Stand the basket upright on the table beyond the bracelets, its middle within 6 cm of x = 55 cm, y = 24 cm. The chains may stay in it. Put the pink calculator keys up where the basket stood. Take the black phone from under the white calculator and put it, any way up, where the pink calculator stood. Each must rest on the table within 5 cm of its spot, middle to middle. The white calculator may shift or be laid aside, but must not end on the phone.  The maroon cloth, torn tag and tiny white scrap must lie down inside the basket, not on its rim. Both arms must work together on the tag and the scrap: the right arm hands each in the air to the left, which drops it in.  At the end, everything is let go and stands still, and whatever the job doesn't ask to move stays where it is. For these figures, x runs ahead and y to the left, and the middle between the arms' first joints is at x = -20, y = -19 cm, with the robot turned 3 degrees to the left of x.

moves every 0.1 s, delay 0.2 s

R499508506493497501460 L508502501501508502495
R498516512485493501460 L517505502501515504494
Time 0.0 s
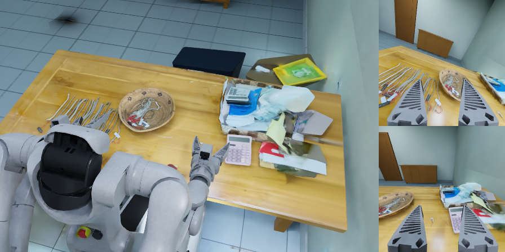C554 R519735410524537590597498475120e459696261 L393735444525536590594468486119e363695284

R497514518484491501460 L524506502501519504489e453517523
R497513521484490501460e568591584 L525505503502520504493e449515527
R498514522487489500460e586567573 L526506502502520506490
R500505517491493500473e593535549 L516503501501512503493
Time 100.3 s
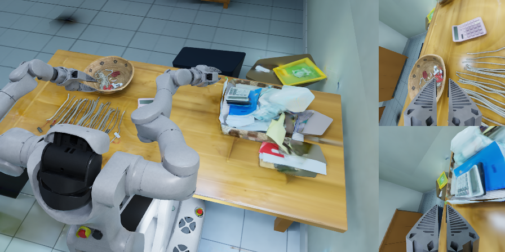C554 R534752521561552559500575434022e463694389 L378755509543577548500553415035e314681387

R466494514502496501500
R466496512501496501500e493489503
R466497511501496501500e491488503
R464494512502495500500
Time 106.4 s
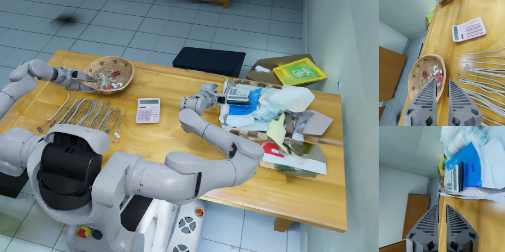C554 R530753496534553578499583444022e538705359 L378755509543577548500553415035e314681387

R524516478
R530517474
R520511482
R520511483
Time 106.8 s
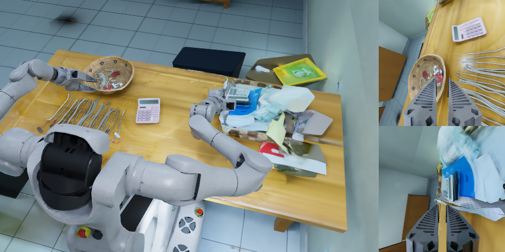C554 R541756489534553578499583444022e542706348 L378755509543577548500553415035e314681387

R525510482
R528513479
R520511484
R514514494
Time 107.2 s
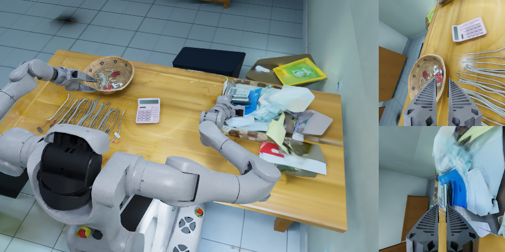C554 R549759482534553578498583444022e546704340 L378755509543577548500553415035e314681387

R510515502
R509514503
R506511504
R506509503
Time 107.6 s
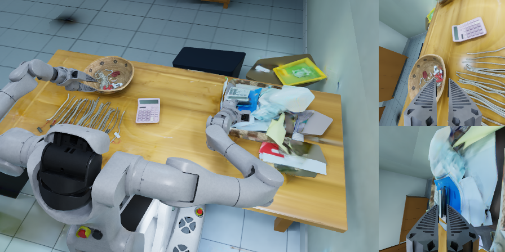C554 R554764481534553577499583444022e546704337 L378755509543577548500553415035e314681387

R505507502
R504506502
R503506502
R503505501
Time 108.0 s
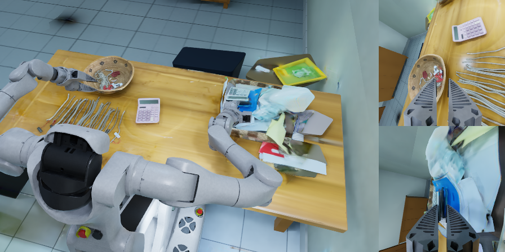C554 R556767483534553577499583444022e546705338 L378755509543577548500553415035e314681387

R503505501
R503505501
R502504501
R501502500
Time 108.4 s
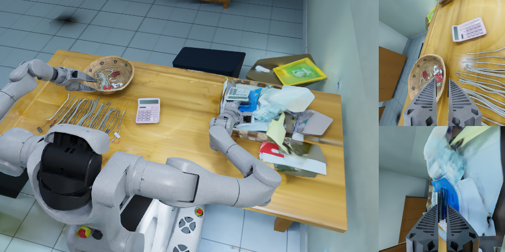C554 R557769483534553577499583444022e545706338 L378755509543577548500553415035e314681387

hold
hold
R505504503505500499500
R508508506509499498500
R507515504507498498500
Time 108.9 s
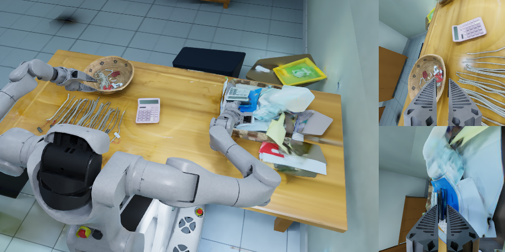C554 R558768485535550580500585447022e544707338 L378755509543577548500553415035e314681387

R507513506506498498500
R506510508504499498500
R504509508
R502506508
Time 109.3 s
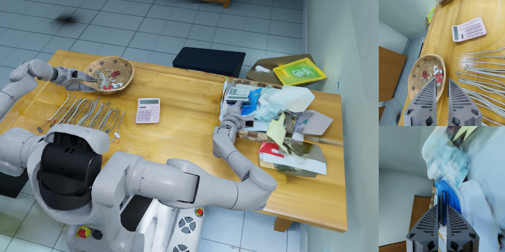C554 R561772488534541584504589455022e541710337 L378755509543577548500553415035e314681387

R502503509
R502502506500500500479
R501501502500500500479
R500501500499500500492
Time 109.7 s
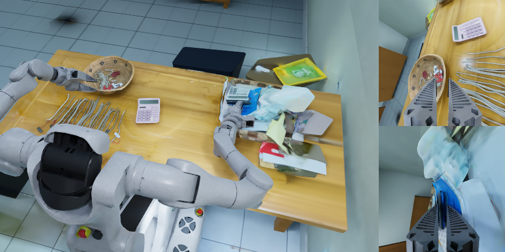C554 R562774491534541585503589456016e540712339 L378755509543577548500553415035e314681387

R500501500499500500492
R500501499500500500492
R497498492
R494496484
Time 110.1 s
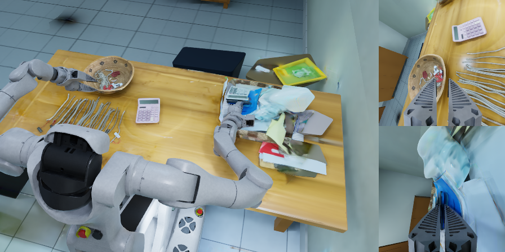C554 R562774491534541585503589455009e540712339 L378755509543577548500553415035e314681387

R492492477
R492488474
R491481470
R491475467
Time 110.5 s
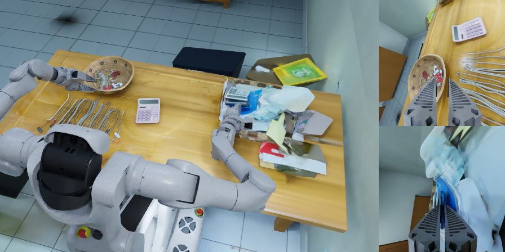C554 R558771485534541585503590456009e542710334 L378755509543577548500553415035e314681387

R491470466
R491468466
R496481479
R501495491
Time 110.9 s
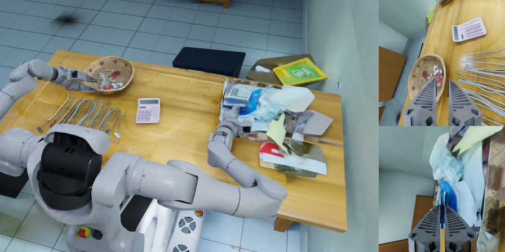C554 R553761473534541585503590456009e547704325 L378755509543577548500553415035e314681387

R502499498
R502498500
R502498500
R502498500
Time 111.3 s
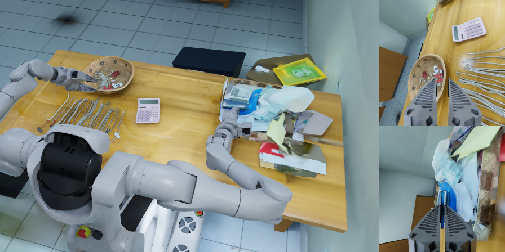C554 R552758469534541585503589455009e549700322 L378755509543577548500553415035e314681387

R501498500
hold
hold
hold
R499499485500500501492
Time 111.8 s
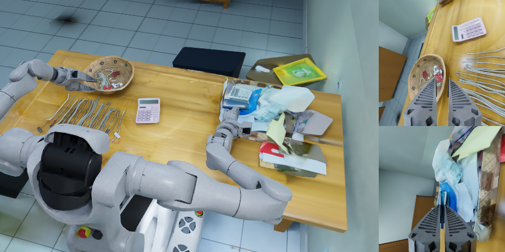C554 R553758469534541585503589455009e550699321 L378755509543577548500553415035e314681387

R498498470500500503492
R497502463499500504492
R497503461498500503492
R497503460498500503492
R497502461499500503492e504472475
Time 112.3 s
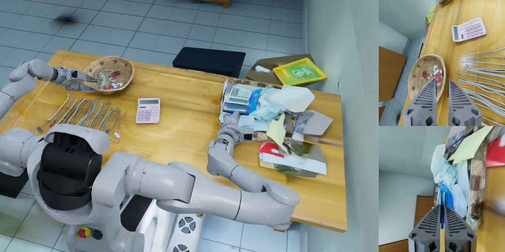C554 R552756459533542585499590456009e552693315 L378755509543577548500553415035e314681387

R498504469e498484474
R493521463496499504492e493491469
R491528453494499506492e488492458
R493528449494499506492e481499447
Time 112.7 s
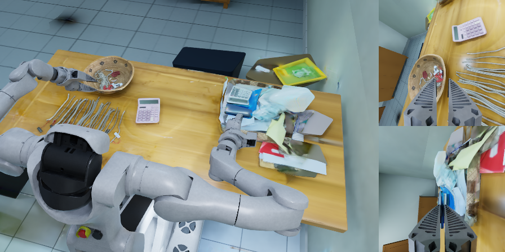C554 R553750451532539586497591459009e554684308 L378755509543577548500553415035e314681387

R496533441494500506492e473505435
R502537435494501506493e467506429
R505538443494502505493e470505443
R505535456496502505493
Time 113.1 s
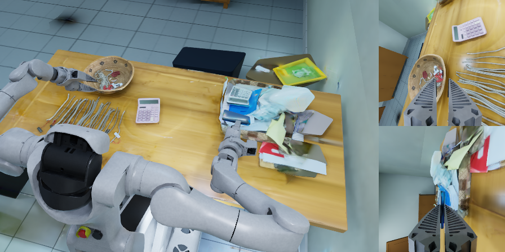C554 R550752440528541587493591459009e548684294 L378755509543577548500553415035e314681387

R505526468499501504493
R504519476
R502520484e488505487
R502524489e490510492
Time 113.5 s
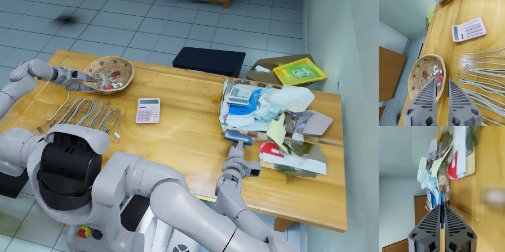C554 R552764423527547584487588455009e539685278 L378755509543577548500553415035e314681387

R503527492
R503523497
R501515501
R501507504
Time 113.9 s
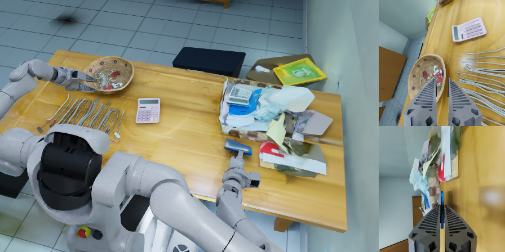C554 R552775418527548583486588454009e536688275 L378755509543577548500553415035e314681387

R499501504501499500519
R499500502501499501519
R499499501501500501516
hold
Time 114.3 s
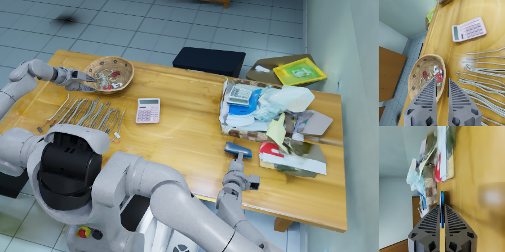C554 R552778419527547584487588455024e536690276 L378755509543577548500553415035e314681387

R499502499
R499502499
hold
R497502491
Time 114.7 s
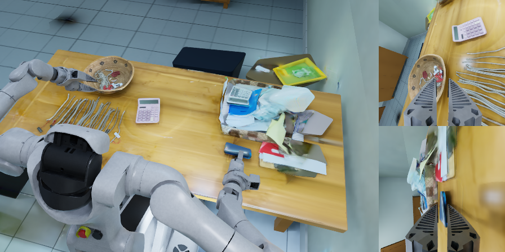C554 R552778418527547584486588455026e536690276 L378755509543577548500553415035e314681387

R494503481
R493490478
R492475480
R490471479
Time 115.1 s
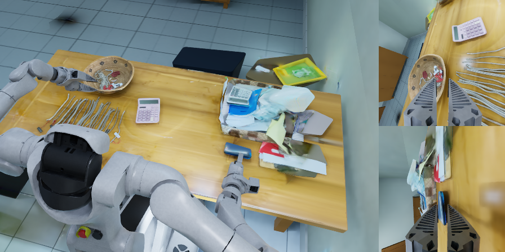C554 R552777415527546584486589456026e534688273 L378755509543577548500553415035e314681387

R491472478e483476473
R493486485e487487482
R496499492
R498501498
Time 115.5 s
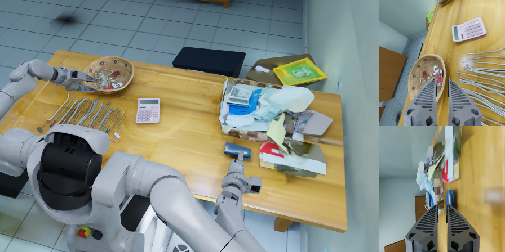C554 R549764408527547584486588456026e530679265 L378755509543577548500553415035e314681387

hold
hold
hold
hold
hold
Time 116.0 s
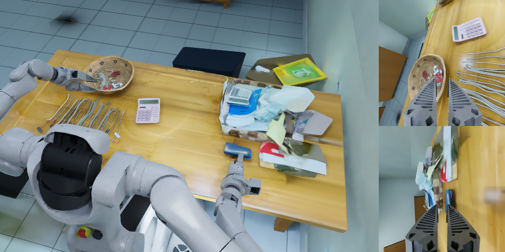C554 R549764408527547584486588455026e529679264 L378755509543577548500553415035e314681387

hold
hold
hold
hold
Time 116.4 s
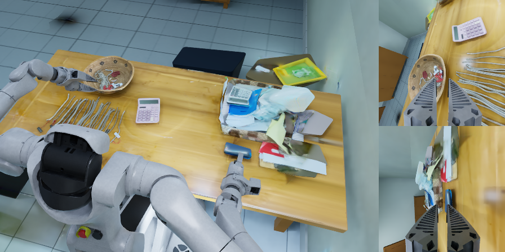C554 R549764408527547584486588455026e529678264 L378755509543577548500553415035e314681387

hold
hold
hold
hold
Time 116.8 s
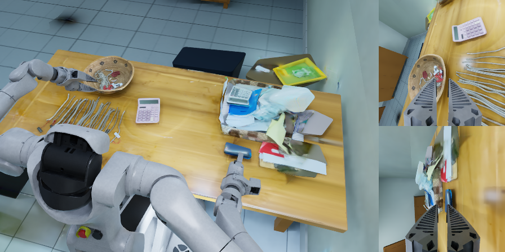C554 R549764408527547584486588455026e529678264 L378755509543577548500553415035e314681387

done
